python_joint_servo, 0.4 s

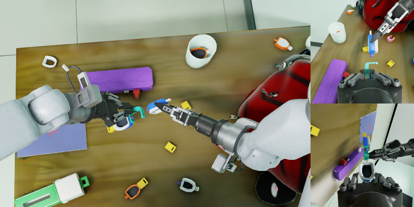R joints -122 -74 37 126 13 -31 54, 427 0 163, 55 76 -35, -10 48 87, 44. L joints -62 -42 122 -110 -78 5 21, 430 77 129, 14 -64 -76, -98 -22 1, 11. Camera 121 43 1229, 28 -2 -96, -9 -100 0
right.servo_j([-2.130, -1.299, 0.639, 2.193, 0.231, -0.535, 0.935])
right.gripper.move(0.044)
left.servo_j([-1.085, -0.725, 2.127, -1.924, -1.353, 0.089, 0.371])
left.gripper.move(0.011)

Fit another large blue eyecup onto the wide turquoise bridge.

right.servo_j([-2.153, -1.281, 0.673, 2.191, 0.209, -0.556, 0.899])
right.gripper.move(0.000)
left.gripper.move(0.000)
